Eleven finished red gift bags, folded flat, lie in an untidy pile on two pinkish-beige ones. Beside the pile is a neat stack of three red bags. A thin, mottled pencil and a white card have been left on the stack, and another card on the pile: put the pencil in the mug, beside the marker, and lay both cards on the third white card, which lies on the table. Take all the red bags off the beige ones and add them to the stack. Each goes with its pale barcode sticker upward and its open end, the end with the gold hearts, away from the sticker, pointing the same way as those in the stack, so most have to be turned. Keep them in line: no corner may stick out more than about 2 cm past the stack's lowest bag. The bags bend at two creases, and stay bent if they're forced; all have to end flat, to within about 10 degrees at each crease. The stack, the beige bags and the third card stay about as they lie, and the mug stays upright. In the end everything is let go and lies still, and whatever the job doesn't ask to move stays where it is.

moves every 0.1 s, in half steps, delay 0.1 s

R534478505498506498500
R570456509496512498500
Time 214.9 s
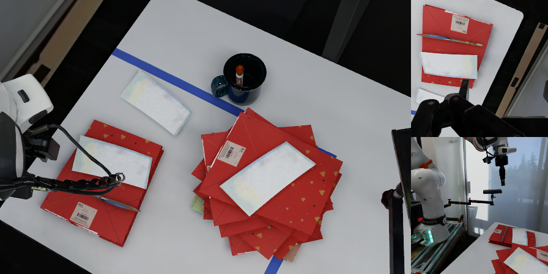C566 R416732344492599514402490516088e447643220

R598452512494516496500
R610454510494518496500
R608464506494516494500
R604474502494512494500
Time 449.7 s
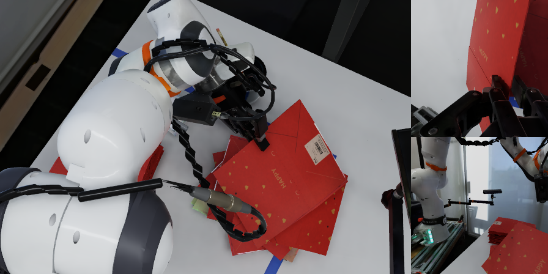C566 R526762359552571453445570545021e462655290

R488566520504496496490
R475572537504496494490
R473562539504498494490
R469566547504498492490
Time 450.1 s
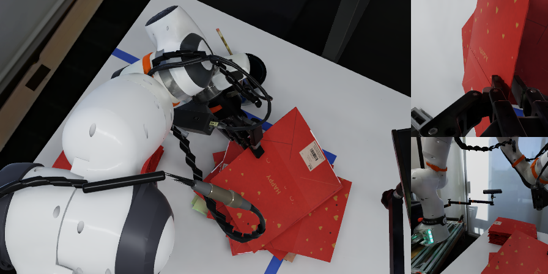C566 R524770359552572454443570543021e462657292

R469572553504498494490
R475564549506500494490
R475578549506500496515
R475592549508500496515
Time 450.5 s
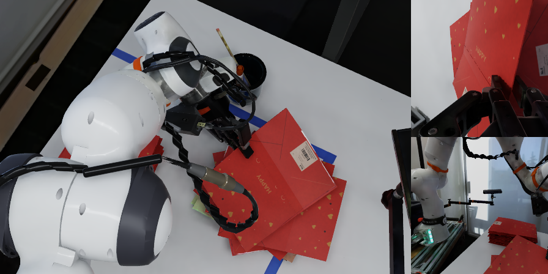C566 R519778362554570453444571542022e461661298

R479580544508500498514
R489574532506502498514
R498562524506502498505
R504542520506502498511
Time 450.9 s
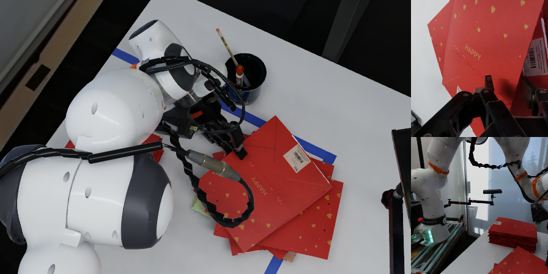C566 R516788365554570454444571542040e460666303

R508524516506502498506
R506512516506502498518
R504506518506502498513
R494500524506502498512
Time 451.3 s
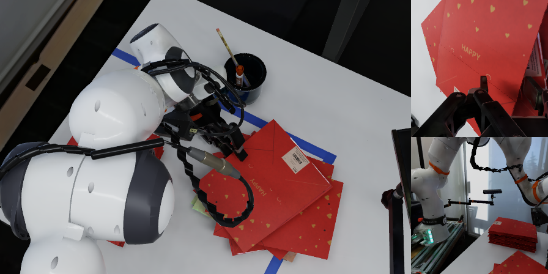C566 R516791366554570454444571542053e461668304

R485498530506502498500
R475480535
R465464537
R467428531
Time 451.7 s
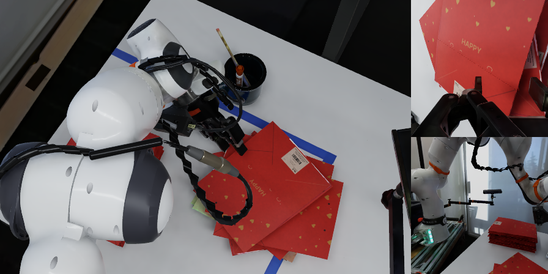C566 R514789369555571456443570543060e460668304

R470394525
R480410512
R488438504
R494470496
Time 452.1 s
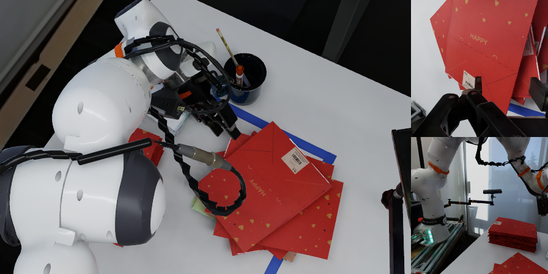C566 R511777374555571457445570545060e458666302

R496492494
R496500492
R496500492
R496500494
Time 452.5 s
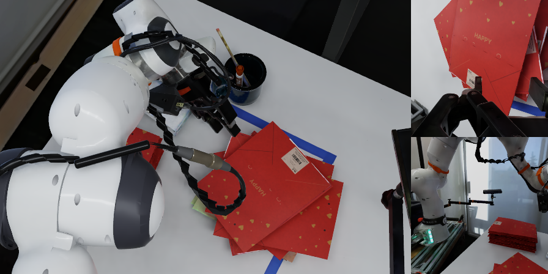C566 R511776373555571456445570545060e458665301

R498500496
hold
hold
hold
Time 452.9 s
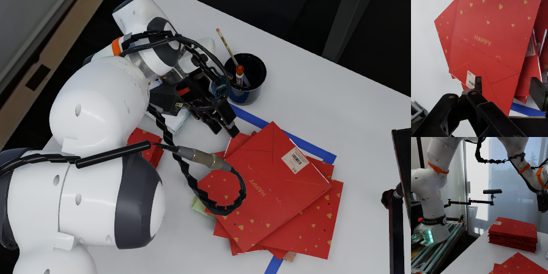C566 R510776373555571456445571545060e458665301

hold
hold
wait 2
R514484480504502504500
R529470457508506508500
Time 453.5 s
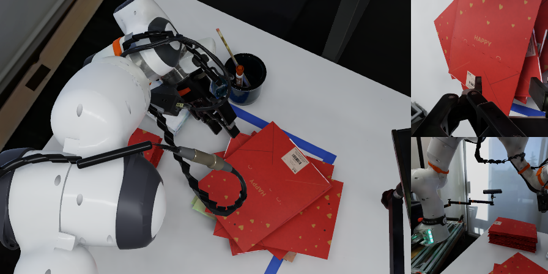C566 R510776373554571455445570545060e459664301

R537462447510506510500
R547468437514506512500
R551478429518506514500
R547490429518506514500
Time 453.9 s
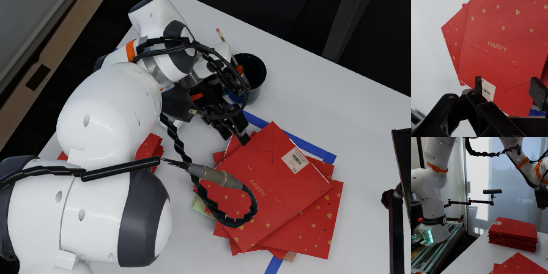C566 R516771366550574455444567549060e461659295

R548498423518506514500
R548502423518506514500
R545504429516504512500
R545508429516506512500
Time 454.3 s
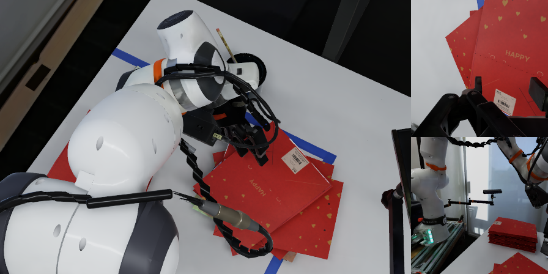C566 R525770354543580458443560556060e464653285

R547512429518506512500
R545512433518506512500
R547516431518506514500
R547518431518506514500
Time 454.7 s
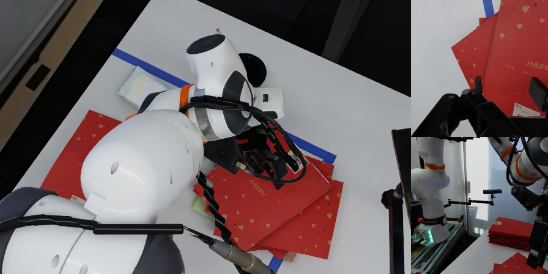C566 R532772343537585461442553562060e466649278

R545520437518506512500
R547526437518506512500
R547532439518506512500
R543534443518506512500
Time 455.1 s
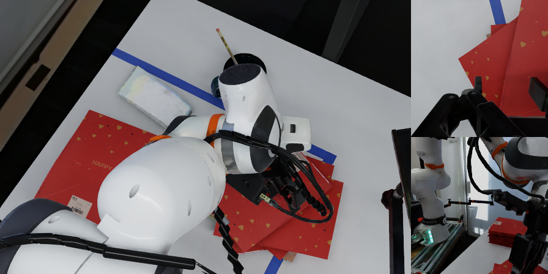C566 R539776332529589465442545567060e468647273

R543544447518506512500
R541548453518506510500
R537550459516506510500
R530540475512504506500
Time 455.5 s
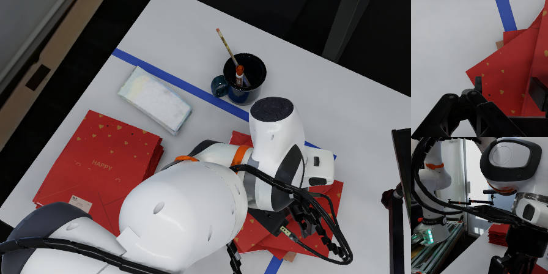C566 R545782323522593471442537573060e471647270

R524542490510502504500
R520544500510502504500
R518546504510502504500
R520544504508502504500
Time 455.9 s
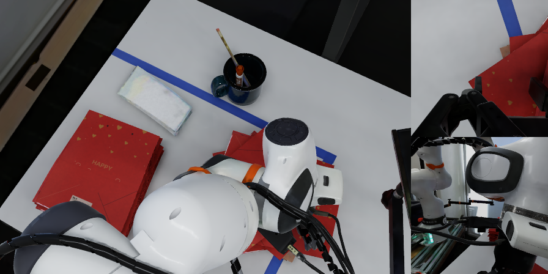C566 R547787319518595475442531576060e473647270

R522538504506502502500
R522532504506500500500
R522530506506500500500
R520528506506500500500
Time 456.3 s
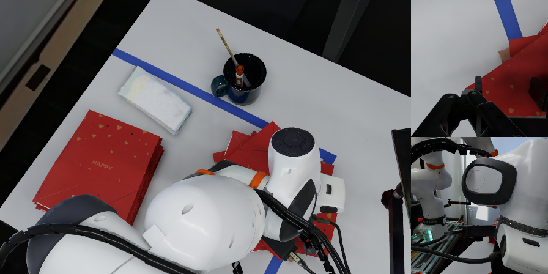C566 R547792318516596476443528577060e475649272

R520528504506502500500
R518524504
R518518506
R516514508
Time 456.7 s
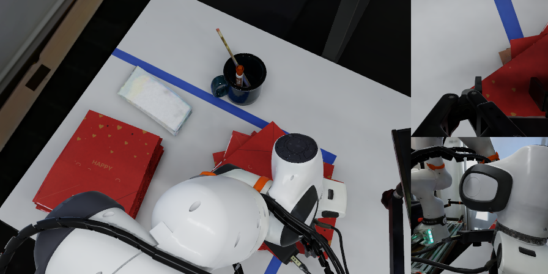C566 R548794318515596478443527578060e477650273

R516510508
R516508508
R516508508
R514508506
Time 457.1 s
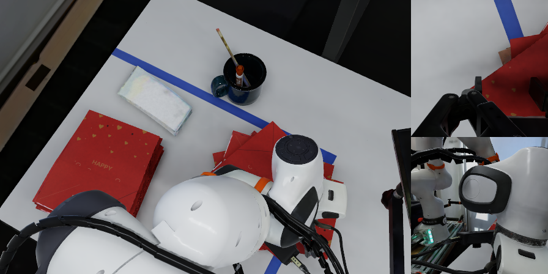C566 R548795318515596478444526578060e477650274

R512506504
R510504504
R506500506
R504498506
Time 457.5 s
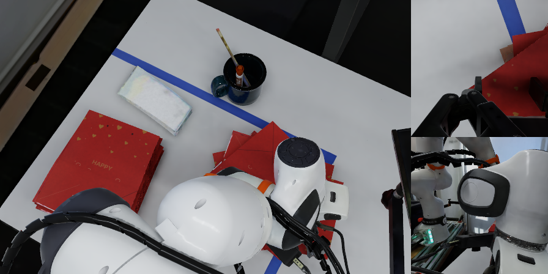C566 R549796318515597479444526578060e478651274

R500498504
hold
hold
hold
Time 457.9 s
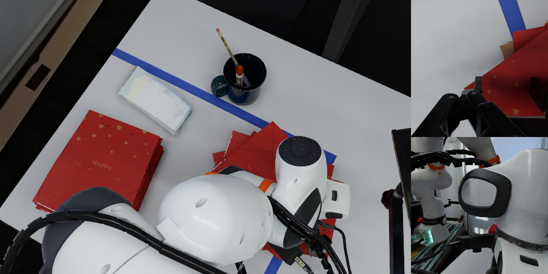C566 R550796319516597479443526578060e478651275

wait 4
R500500496
R500500496
R490498508
R480498520
R469498539
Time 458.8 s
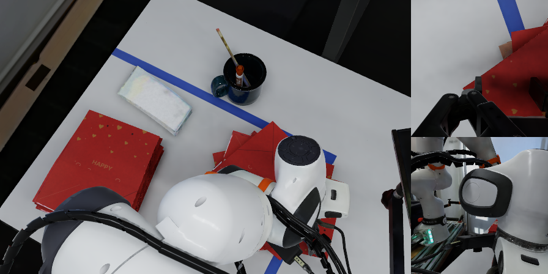C566 R550796319516597479443526578060e478651275

R461496549
R457496557
R457496561
R457498561
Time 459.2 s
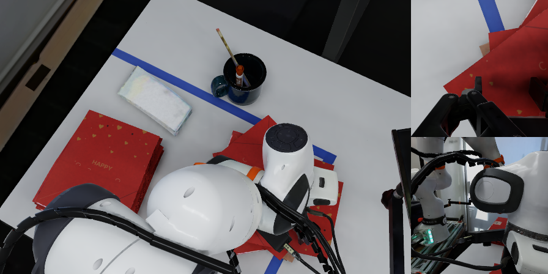C566 R544795326516597480442526577060e476651277

R459500561
R465478555
R471454549
R467450557494504494500
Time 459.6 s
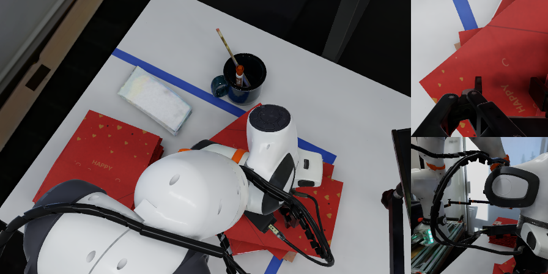C566 R538794334515597480441526577060e474651279

R457450565488502490500
R447454573484500486500
R461468555486500486500
R469480557484500482500
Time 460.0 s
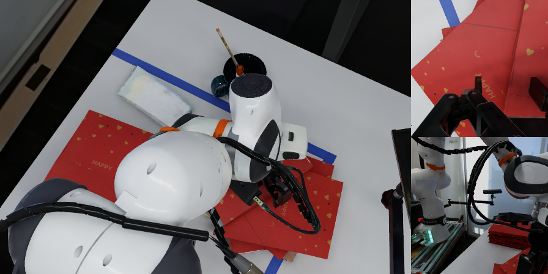C566 R530788344517595475441530575060e470651281

R475492559482500480500
R471498569480500478500
R481502558484500480500
R479504564484500480500
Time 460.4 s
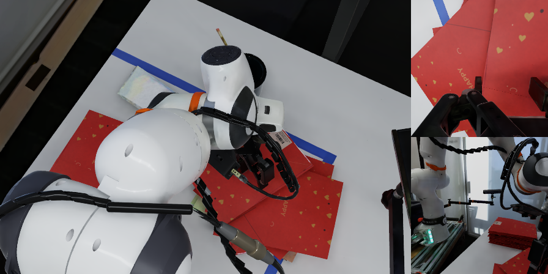C566 R522786353524591467442541571060e467654287

R479506568484498478500
R474504579482498476500
R481504564486498480500
R479508568484498478500
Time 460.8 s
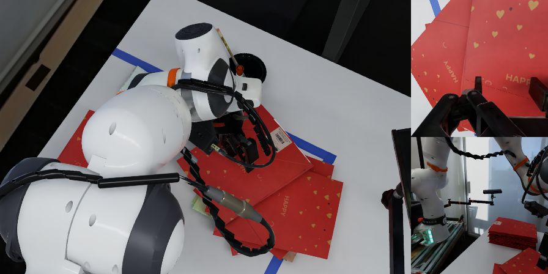C566 R517786361530587461444549567060e464659294

R479510570482498478500
R478512576482498476500
R483512566486500478500
R487514562488500480500
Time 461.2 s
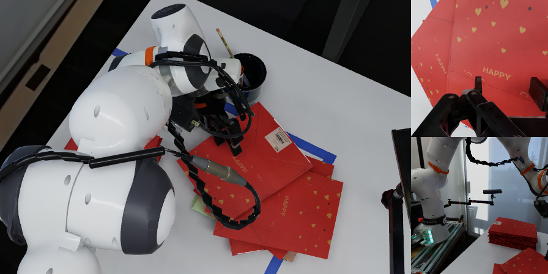C566 R510787371537581454446559560060e461667303

R495514554490500482500
R499512548492500482500
R499510544492500484500
R501510538494500484500
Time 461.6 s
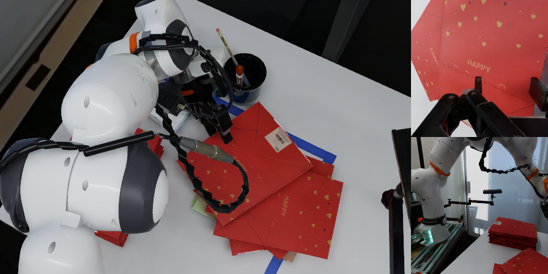C566 R507789376540577450448564556060e458674309

R503508532496500486500
R505506528496502486500
R506506524496502486500
R506504524496502488500
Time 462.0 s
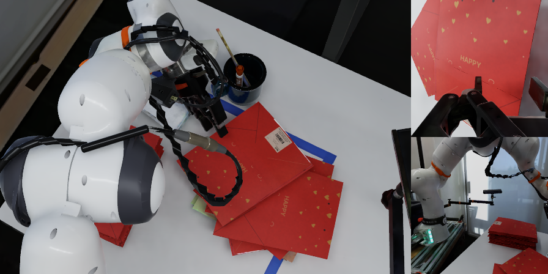C566 R504790380543574448449567554060e457679313

R504506524498500488500
R506504520498500488500
R510504514500500490500
R512502508500502490500
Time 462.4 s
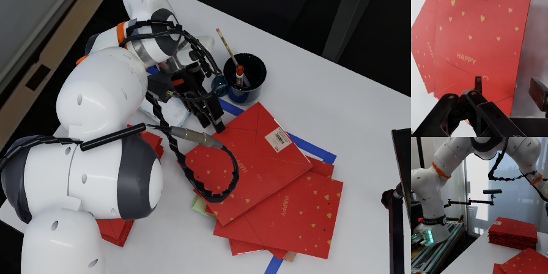C566 R503790382544573447450569552060e456683315

R516500506500502490500
R516498504500502492500
R516498504502502492500
R512502504502502494500
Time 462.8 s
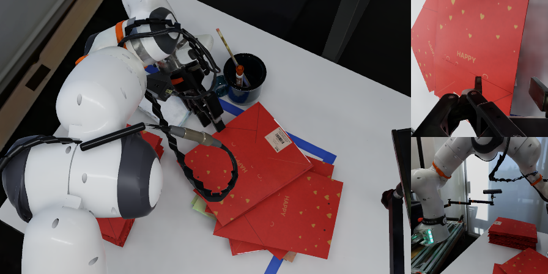C566 R504790383546571447451570552060e456684315

R508502502
R504502500
hold
hold
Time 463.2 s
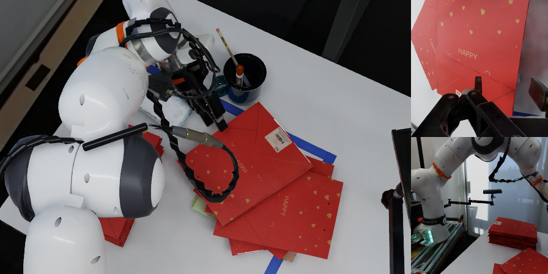C566 R505791383547571447453571553060e456685316

hold
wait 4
R512520494500504500500
R524540490500510500500
R532556477500510500500
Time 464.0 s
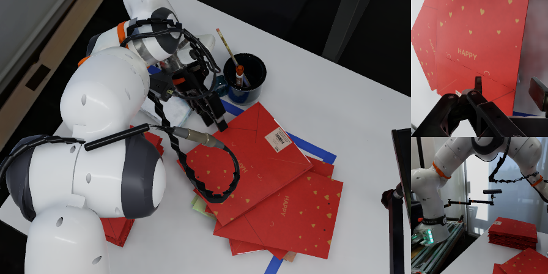C566 R506791383546571446454571553060e457685316

R535566469500508500500
R526554479
R516540488
R506522496
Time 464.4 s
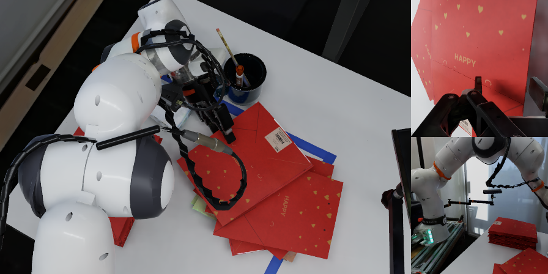C566 R510798379544569443456572554060e459688317

R502510502
R500506502506498502460
R500506502506498502460
R500506502506498502460
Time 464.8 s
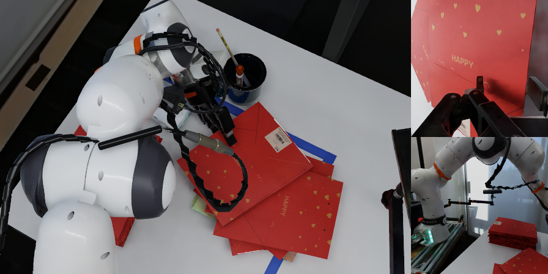C566 R511800378544569443456572554052e460689317

R500506500504498502460
R500506498504498502461
R500508498504498502463
R500510498502498502463
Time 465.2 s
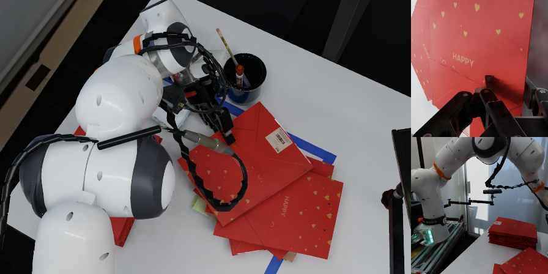C566 R511799379544570444456572554038e459688317

R500510498502500502463
R500510498
R500510500
R500510500
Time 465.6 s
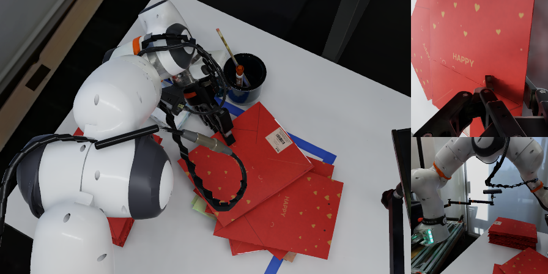C566 R511799379545570445456571554038e459687317

R500510500
R494480506
R490450510
R494412504
R498382496500500502464
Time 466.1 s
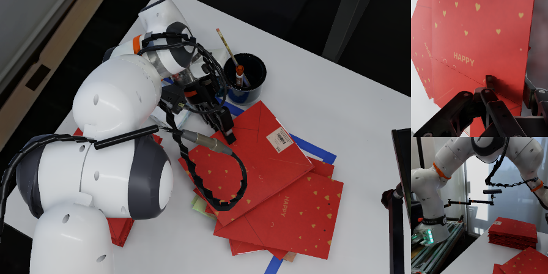C566 R511797379545570445456571555035e459686316

R506364478498500504467
R511358462496500504470
R523364444494498504474
R531370431492498504478
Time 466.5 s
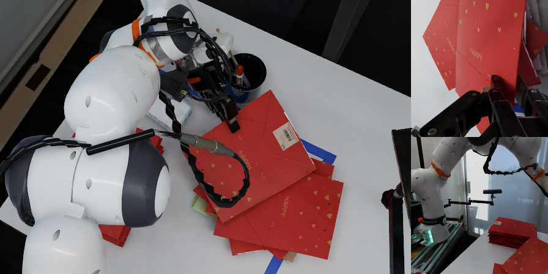C566 R514780378545572447457570558021e459677311

R523380442492498504482
R511384458492496502485
R500416476492496502488
R494444486492496502491
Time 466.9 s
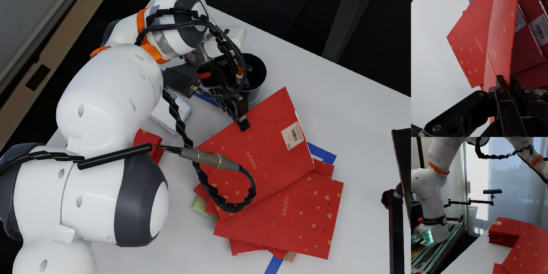C566 R518765372544573447457569558010e459667303

R494466488490496500491
R494476488490496500491
R494476490490496500491
R496474492490496500491
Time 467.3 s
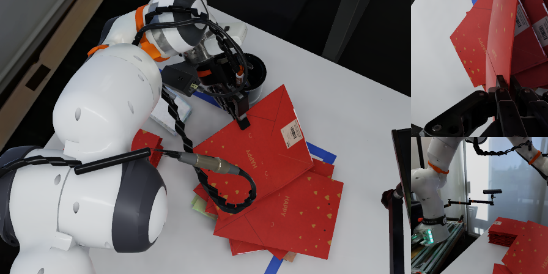C566 R518763371543573447456569558010e459665301

R496474494492498500491
R498478498
R500486502
R502494504
